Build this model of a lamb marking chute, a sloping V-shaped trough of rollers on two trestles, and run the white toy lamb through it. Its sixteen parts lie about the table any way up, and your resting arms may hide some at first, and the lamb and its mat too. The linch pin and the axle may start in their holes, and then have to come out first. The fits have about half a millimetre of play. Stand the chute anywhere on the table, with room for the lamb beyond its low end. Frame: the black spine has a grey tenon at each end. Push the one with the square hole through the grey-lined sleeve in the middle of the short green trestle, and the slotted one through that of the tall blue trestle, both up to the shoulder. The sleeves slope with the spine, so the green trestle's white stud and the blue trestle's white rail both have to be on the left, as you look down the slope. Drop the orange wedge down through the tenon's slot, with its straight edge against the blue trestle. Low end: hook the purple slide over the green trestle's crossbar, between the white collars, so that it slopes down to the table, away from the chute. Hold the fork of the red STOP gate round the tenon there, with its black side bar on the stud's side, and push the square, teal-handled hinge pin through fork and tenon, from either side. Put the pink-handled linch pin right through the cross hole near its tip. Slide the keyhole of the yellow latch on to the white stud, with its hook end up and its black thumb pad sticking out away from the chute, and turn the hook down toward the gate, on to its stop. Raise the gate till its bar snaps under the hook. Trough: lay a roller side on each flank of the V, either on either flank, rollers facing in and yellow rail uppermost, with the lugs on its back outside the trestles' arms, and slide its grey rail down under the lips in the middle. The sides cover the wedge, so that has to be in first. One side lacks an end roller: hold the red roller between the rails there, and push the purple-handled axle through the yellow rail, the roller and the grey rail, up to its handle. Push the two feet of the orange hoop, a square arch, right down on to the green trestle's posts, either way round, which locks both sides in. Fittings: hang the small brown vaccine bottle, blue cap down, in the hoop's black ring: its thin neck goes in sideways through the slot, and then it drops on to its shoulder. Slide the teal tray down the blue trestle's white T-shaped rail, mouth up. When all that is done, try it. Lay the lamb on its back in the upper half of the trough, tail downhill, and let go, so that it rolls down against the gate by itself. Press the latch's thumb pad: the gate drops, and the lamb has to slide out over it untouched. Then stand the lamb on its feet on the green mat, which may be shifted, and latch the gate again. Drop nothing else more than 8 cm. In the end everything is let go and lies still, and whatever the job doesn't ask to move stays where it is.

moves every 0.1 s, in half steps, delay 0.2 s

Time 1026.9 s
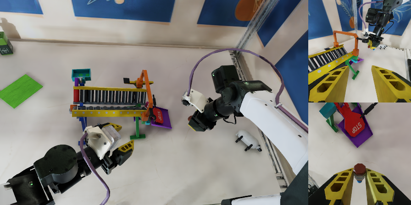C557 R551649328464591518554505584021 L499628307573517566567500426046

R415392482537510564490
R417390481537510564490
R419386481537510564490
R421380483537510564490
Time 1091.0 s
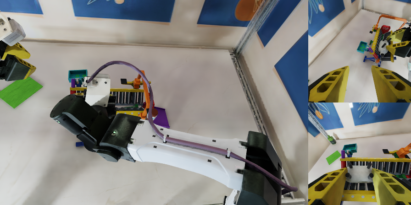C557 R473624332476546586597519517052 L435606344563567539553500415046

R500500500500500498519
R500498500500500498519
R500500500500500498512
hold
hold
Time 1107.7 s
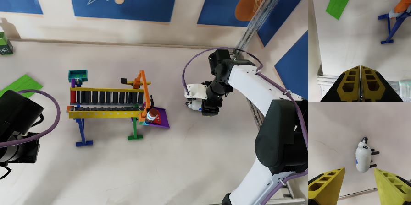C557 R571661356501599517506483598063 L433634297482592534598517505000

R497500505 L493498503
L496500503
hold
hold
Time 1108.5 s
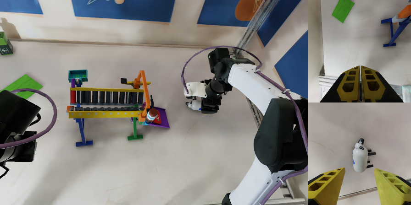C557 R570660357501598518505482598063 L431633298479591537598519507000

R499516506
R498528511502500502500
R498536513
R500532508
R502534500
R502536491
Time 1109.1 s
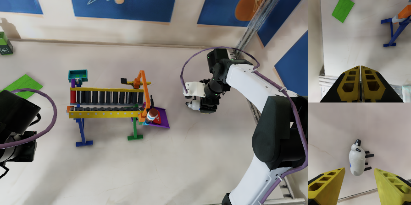C557 R570663360501598521505479598063 L431633298479591537598519507000

R504538487
R505538485494500499500
R505536485494502499500
R505534483494502499500
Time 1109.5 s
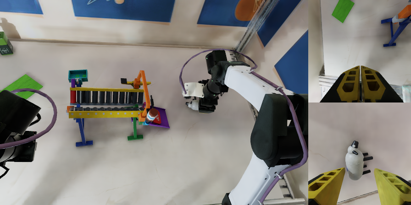C557 R570666361501598521505479598063 L431633298479591537598519507000

R507534482492502500500
R505528483494502499500
R505524483494502501500
R505520483
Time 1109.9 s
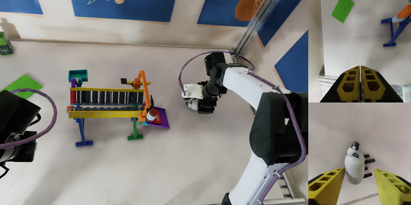C557 R570668361501598521505479598063 L431633298479591537598519507000

R506518480494502499500
R506518480494502499500
R506518480494502499500
R505514485
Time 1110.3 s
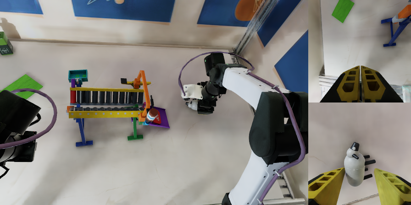C557 R570669361501598520505480598063 L431633298479591537598519507000

R504506491
R504502497
hold
hold
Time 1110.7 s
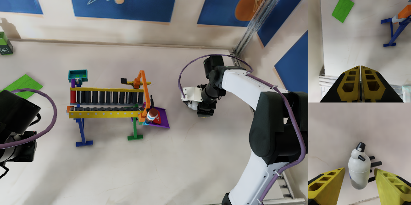C557 R570671359501598518505482598063 L431633298479591537598519507000

R500500498500500500475
R500500498500500500475
R500500500500500500487
hold
hold
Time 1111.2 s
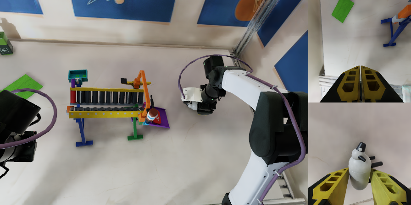C557 R570671359501598518505482598042 L431633298480591537598519507000

hold
R500500498500500500506
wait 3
R495482487498494500500
R489466476496490499500
R480454451496480499500
R472444428498472500500
R472442428500470500500
R470442428502470502500
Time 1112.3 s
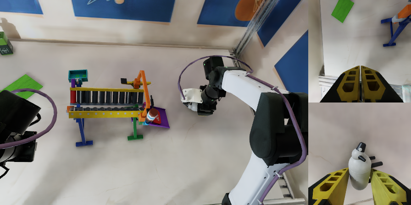C557 R569670354501599516499484599042 L431633298480591537598519507000

R468450429505470503500
R465456413501470504500
R469460437503476504500
R475464454503482504500
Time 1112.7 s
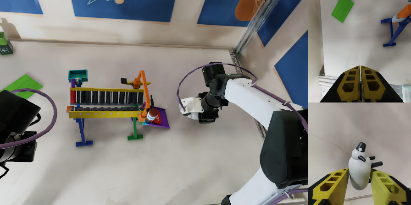C557 R565665342500599516486484598042 L431633298480591537598519507000

R479470463501486506500
R474472440499480504500
R467468423497474505500
R471468432499476504500
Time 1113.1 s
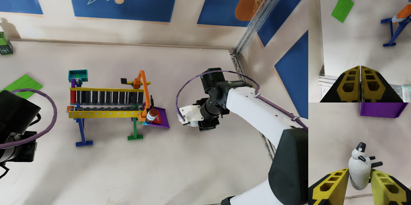C557 R563663336500599517479483596042 L431633298480591537598519507000

R468468431497476505500
R467472425497474505500
R462474408495470505500
R469474424495476505500
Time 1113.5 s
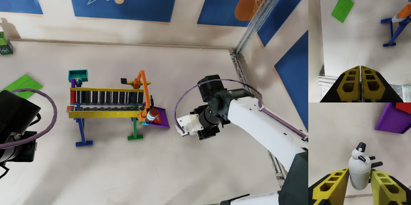C557 R559661326498599516468484593042 L431633298480591537598519507000

R467474425497478505500
R461478424497476505500
R454478409497472505500
R455478415497474505500
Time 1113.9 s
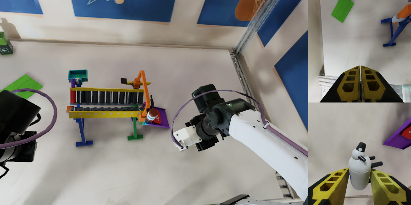C557 R553659316495599516455484588042 L431633298480591537598519507000

R456478421499478504500
R461482434499486504500
R464484442499492504500
R456484449499496504500
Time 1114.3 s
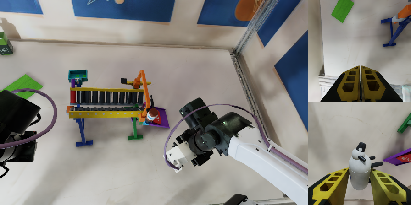C557 R545657304491598515440482578042 L431633298480591537598519507000

R441486450501496504500
R431484450501494504500
R451484467
R443484480501502504500
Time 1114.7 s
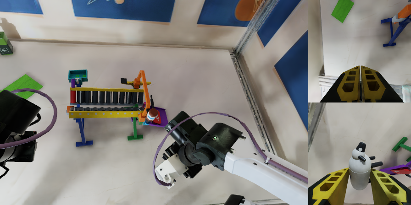C557 R535657295489598514433482572042 L431633298480591537598519507000

R427478490503502506500
R406476488503496507500
R419474493504500511500
R423474501504502511500
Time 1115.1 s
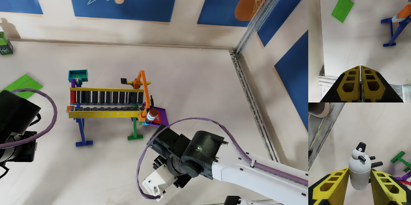C557 R527659290492599511429486569042 L431633298480591537598519507000

R419474503506502511500
R410476507506500511500
R408478510507500513500
R406488520505502513500
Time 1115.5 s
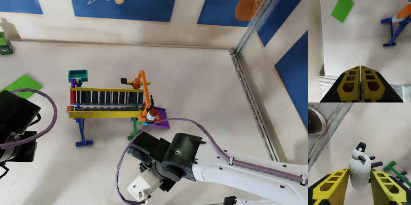C557 R518659288491599511427486567042 L431633298480591537598519507000

R399500526504504511500
R405504526504504509500
R423498523504502511500
R441488522505502513500
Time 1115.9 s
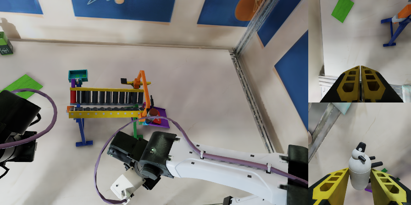C557 R507663291492599510426487566042 L431633298480591537598519507000

R446490525505504515500
R446498525505504513500
R448502524504504511500
R453502521504502511500
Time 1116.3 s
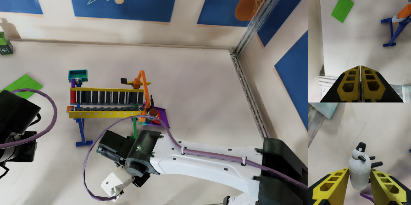C557 R502665292491599511426486566042 L431633298480591537598519507000

R457498521504502511500
R461496518504502511500
R465496517504502509500
R467490517504502509500
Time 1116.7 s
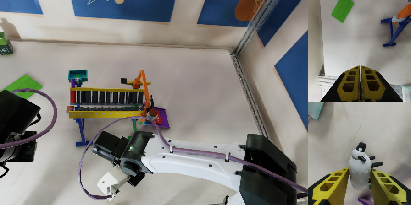C557 R499669293491599511426486566042 L431633298480591537598519507000

R472492514504502509500
R474494513503502507500
R478500510503502506500
R481500510501502506500
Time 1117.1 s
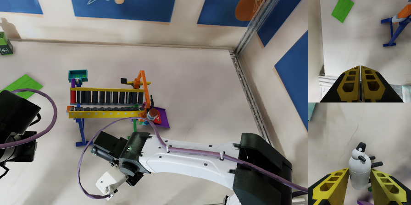C557 R498670294490599511427485566042 L431633298480591537598519507000

R483500509
R485498509
R487498509
R489498506
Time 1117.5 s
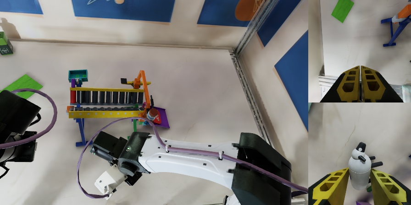C557 R497670294489599512427484566042 L431633298480591537598519507000

R489498508
R489498508
R491498506
R493498503
R496498501
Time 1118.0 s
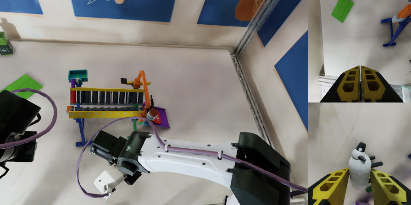C557 R496670295488599512427483566042 L431633298480591537598519507000

hold
hold
hold
R498498500500502500519
R500498500500502500519
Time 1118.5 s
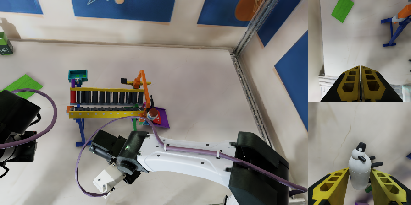C557 R496670295488598512427483566042 L431633298480591537598519507000

R500496500500500500511
R500494500
R498494500
R500496500
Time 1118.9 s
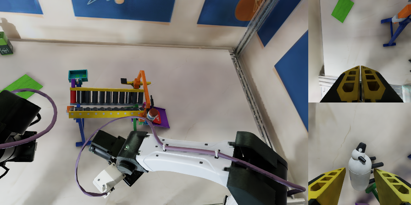C557 R496671295488599512428483567060 L431633298480591537598519507000

R500496500
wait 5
R513480491499500496500 L500500500500500500540
R525464483496500491500 L500500500500500500540
R525440481497500493500 L500500500500500500539
R525420481 L500500500500500500516
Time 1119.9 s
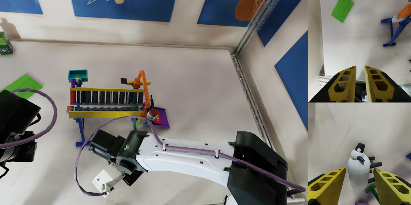C557 R496670295489599512427484567060 L431633298480591537598519507039

R527424481500500498500 L500500500500500500508
R532438477500500498500
R550460472
R559470468499498496500
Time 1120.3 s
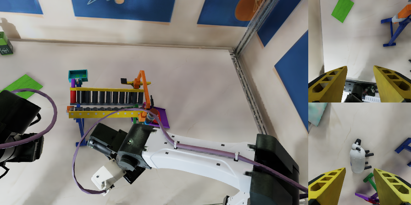C557 R497659295486598513428481567060 L431633298480591537598519507054

R581482468497496494500
R603496466496496491500
R598504471496494489500
R600508479496494489500
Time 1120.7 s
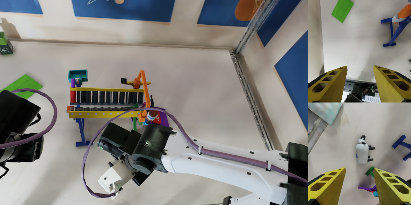C557 R504654292484598514429479567060 L431633298480591537598519507054

R603508484496492491500
R601510485496492491500
R594510482492492491500
R586512483491492494500
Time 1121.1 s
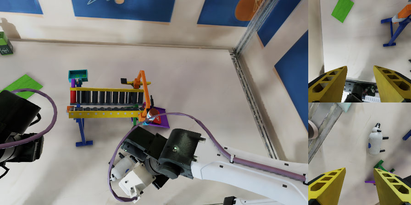C557 R518653291485598515429479567060 L431633298480591537598519507054

R593514494485502497500
R596514502482508499500
R589512505482510501500
R579514509481516506500 L520508490497502505500
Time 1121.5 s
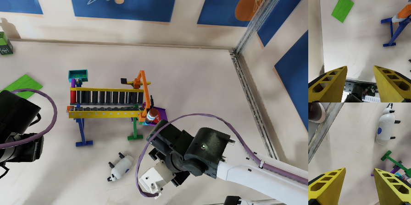C557 R530652295484598515434478572060 L431633298480591537598519507054

R572514515479522508500 L543516479494506511500
R552514504481516506500 L541516478494504511500
R539514501481514506500 L541518478496506513500
R533512500481514508500 L543516478497508515500
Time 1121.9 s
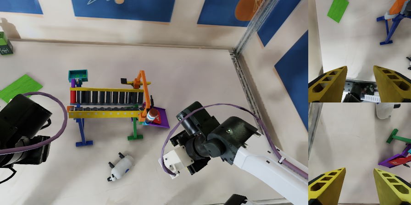C557 R543652303483597515450478584060 L439636296481592535598521498054

R536512509481520508500 L556520475495516517500
R531512512481520508500 L561524476493518518500
R519508513481518510500 L561520478493518518500
R511502516486518511500 L561516480495520517500
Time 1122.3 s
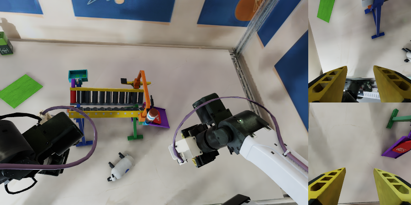C557 R550653307483598513463481591060 L449640292479592533595527486054

R506500521486522513500 L566516483495522517500
R505502524487524515500 L566518483495522517500
R503502528485530515500 L566518485495524517500
R501502535485532517500 L571520486494524520500
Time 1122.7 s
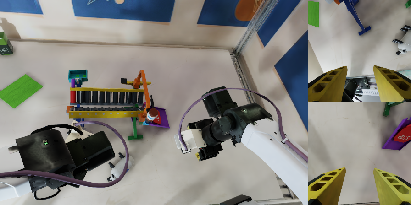C557 R554654312481598511475484596060 L462644289477592531590533471054

R495502540487534517500 L573520490492526520500
R493502540487534517500 L569520491492526520500
R491502540489536516500 L568520491492526520500
R490502545489538518500 L568520491491526518500
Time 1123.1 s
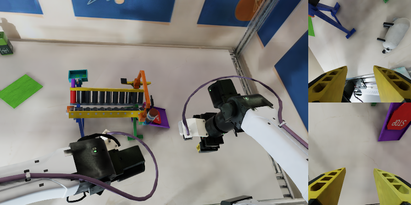C557 R556654318479597509493490599060 L475649288473591530582538458054

R490504543489536518500 L566520491491524518500
R490506553487540519500 L541514490491520518500
R487506561485544519500 L519508490493514516500
R488506563488544521500 L519510494493514516500
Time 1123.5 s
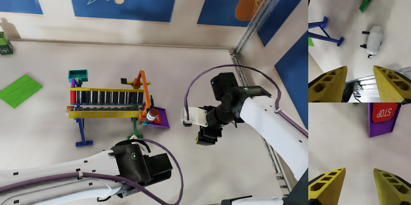C557 R557655325477597508512494599060 L488652288473591531575540448054

R486506556489540518500 L530516498493516516500
R488506543489532518500 L538524499491516516500
R485504527492522514500 L519518494493512516500
R488504521492516514500 L508516498494508513500
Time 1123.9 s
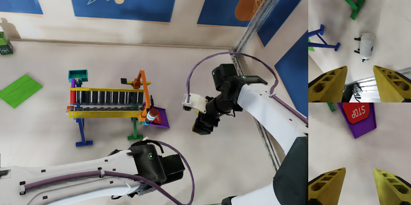C557 R557656334474596509531499595060 L495655289472591531571541443054

R487504517494514511500 L500514502496506511500
R487504519494512511500 L501518506496504511500
R489506514494510511500 L500520508496502511500
R488506512494508511500 L502518510498502509500
